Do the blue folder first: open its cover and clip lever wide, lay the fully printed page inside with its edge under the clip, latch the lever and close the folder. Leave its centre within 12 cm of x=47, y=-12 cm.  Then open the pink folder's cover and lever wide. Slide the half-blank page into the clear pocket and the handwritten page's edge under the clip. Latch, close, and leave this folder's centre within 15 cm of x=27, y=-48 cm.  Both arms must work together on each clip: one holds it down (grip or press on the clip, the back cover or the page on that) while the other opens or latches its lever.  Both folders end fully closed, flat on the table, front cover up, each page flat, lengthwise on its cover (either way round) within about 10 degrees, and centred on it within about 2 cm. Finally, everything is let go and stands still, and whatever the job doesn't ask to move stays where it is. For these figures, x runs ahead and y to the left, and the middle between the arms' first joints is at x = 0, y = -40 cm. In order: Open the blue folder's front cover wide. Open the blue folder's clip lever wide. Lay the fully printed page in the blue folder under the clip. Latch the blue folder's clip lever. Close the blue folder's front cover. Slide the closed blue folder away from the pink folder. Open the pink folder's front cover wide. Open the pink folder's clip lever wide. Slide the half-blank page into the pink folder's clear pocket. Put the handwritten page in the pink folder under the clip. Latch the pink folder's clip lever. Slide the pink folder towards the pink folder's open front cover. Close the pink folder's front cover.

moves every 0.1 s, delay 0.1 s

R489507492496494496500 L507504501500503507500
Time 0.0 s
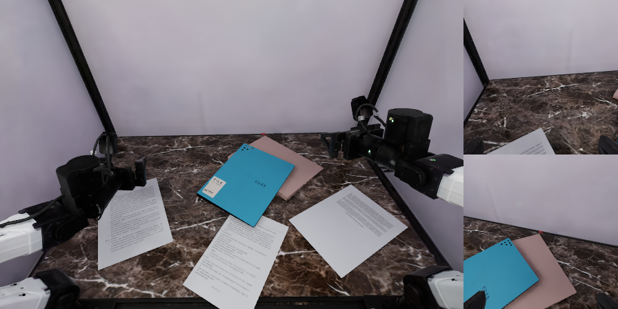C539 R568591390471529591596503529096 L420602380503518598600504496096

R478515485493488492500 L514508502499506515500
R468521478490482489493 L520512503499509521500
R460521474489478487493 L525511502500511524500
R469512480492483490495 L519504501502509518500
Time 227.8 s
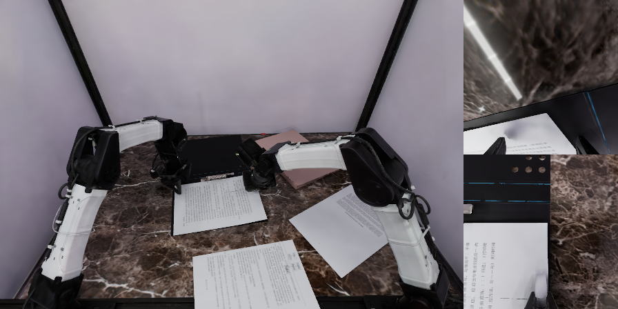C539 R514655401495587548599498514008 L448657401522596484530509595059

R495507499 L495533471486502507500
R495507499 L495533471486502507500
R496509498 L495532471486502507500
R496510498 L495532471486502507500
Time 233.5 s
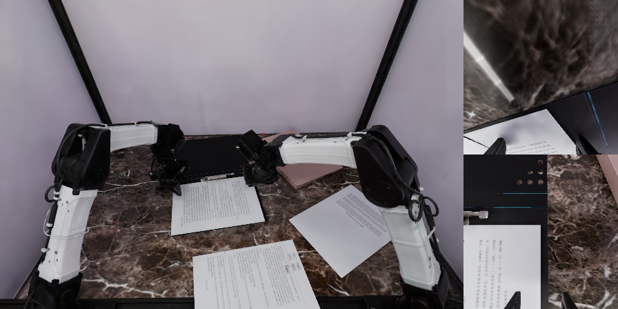C539 R514646399494587548599500513037 L448658400526596493530499595059

R489490513489502526512 L494534471487502507500
R487491518489502529507 L494534471487502507500
R482489519490500532511 L494534471487502507500
R477487519491499533507 L494534472487502507500
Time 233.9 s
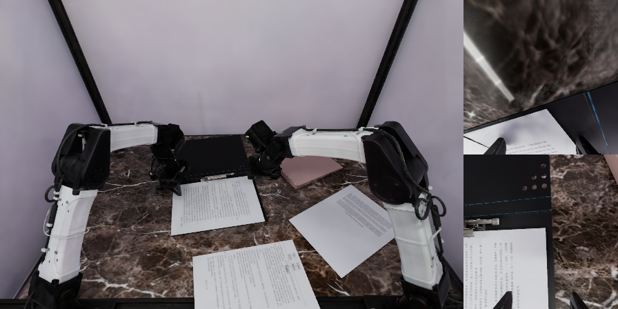C539 R514644401479589540598519508051 L448658400526596493530499595059

R475487519491497534511 L494534472487502507500
R475489519491496534507 L494534471487502507500
R475491520491495535512 L494534471487502507500
R475495521491494534508 L494534472487502507500
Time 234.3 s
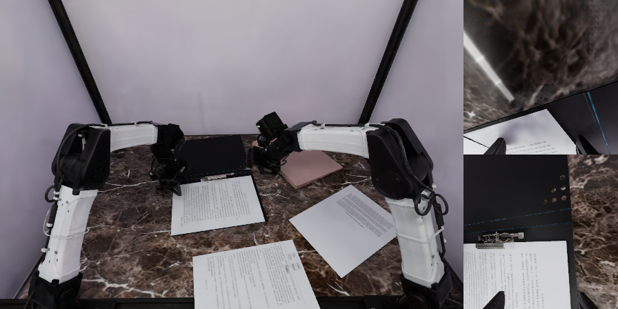C539 R511640406456583535589546505064 L448658400526596493530499595059

R475502520491493534512 L494534472487502507500
R476510519490491532508 L494534471487502507500
R480514514492492524505 L494534471487502507500
R482513512492491523500 L494534472487502507500
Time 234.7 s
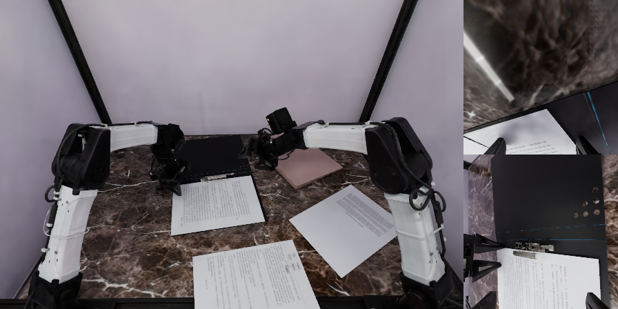C539 R506637412434569529573569503077 L448658400526596493530499595059

R483508512494491522500 L494534472487502507500
R484504513496491522500 L494534471487502507500
R488505514497492518500 L494534472487502507500
R489504514498492517500 L494534472487502507500
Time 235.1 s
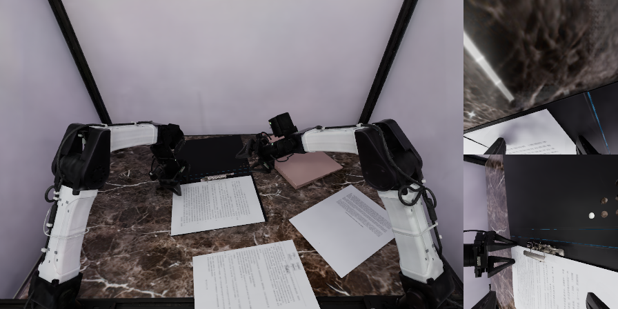C539 R503639413422559521561579501077 L448658400526596493530499595059

R488501514498491517500 L494534471487502507500
R488502514498491518500 L494534471487502507500
R490505514498491518500 L494534471487502507500
R493507510498492515500 L494534471487502507500
